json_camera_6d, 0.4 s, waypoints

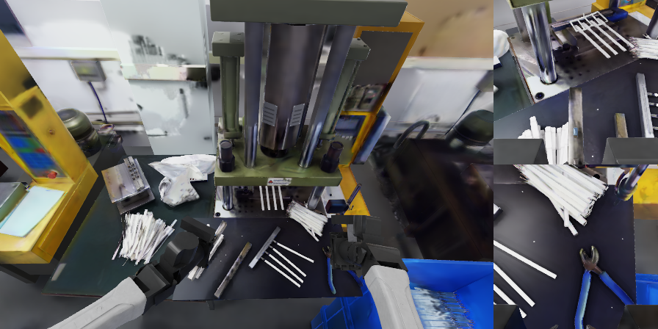R 279 305 719, -4 24 97, 100 2 4, 27. L -120 262 739, 37 -20 91, 89 35 -29, 11. Camera 909, 3 -69 -72
{"right": {"position": [0.279, 0.305, 0.719], "rotation": [0.005, -0.970, 0.243, 0.999, 0.015, 0.040], "gripper": 0.027}, "left": {"position": [-0.120, 0.262, 0.739], "rotation": [0.262, -0.914, -0.311, 0.891, 0.353, -0.286], "gripper": 0.011}}

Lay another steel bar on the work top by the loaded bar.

{"right": {"position": [0.279, 0.305, 0.720], "rotation": [0.005, -0.970, 0.244, 0.999, 0.016, 0.042], "gripper": 0.027}, "left": {"position": [-0.096, 0.312, 0.762], "rotation": [0.303, -0.912, -0.277, 0.866, 0.385, -0.319], "gripper": 0.000}}
